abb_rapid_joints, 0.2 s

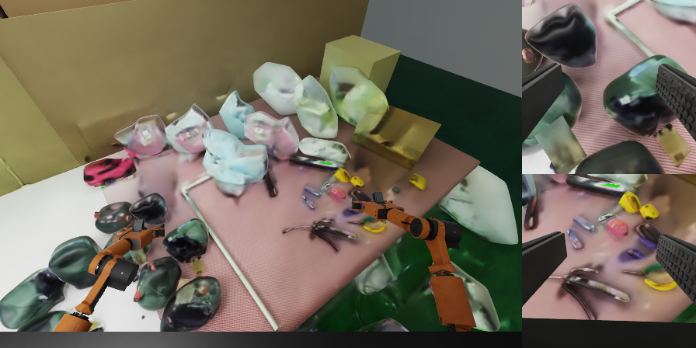R joints 113 -78 -86 -77 17 52 -10, 626 -390 296, 75 1 -66, 1 -100 0, 73. L joints -80 -88 104 -100 17 45 -20, 555 404 233, 74 3 -68, 0 -100 -4, 73. Torso joints 150. Base. Head 0 47. Camera 58 0 1047, 69 0 -73, 0 -100 0
T_ROB_R: MoveAbsJ [112.6,-77.7,-85.8,-77.0,17.4,52.2,-9.6], vmax, fine, tool0;
T_ROB_R: g_MoveTo 72.6;
T_ROB_L: MoveAbsJ [-80.3,-88.2,103.7,-100.3,17.1,45.3,-19.9], vmax, fine, tool0;
T_ROB_L: g_MoveTo 72.6;
Set_torso [150.0];
Set_base [0.0,0.0,0.0];
Set_head [0.0,46.6];

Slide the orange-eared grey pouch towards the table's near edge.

Set_base [9.9,-1.3,-0.6];
